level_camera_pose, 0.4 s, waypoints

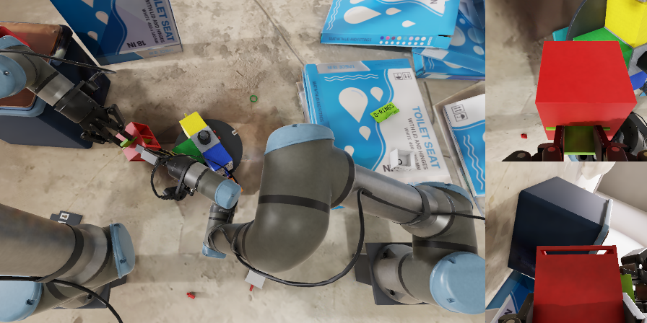R -288 699 285, -87 12 48, -30 -90 -31, 73. L -338 654 293, 59 72 -35, 78 -41 47, 30. Camera 945, 1 94 33, 100 -1 0
R428675321413512548470410469073 L416664323559572465578459547030

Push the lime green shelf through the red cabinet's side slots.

R428675321413512548470410468032 L416664323559572465578459547046
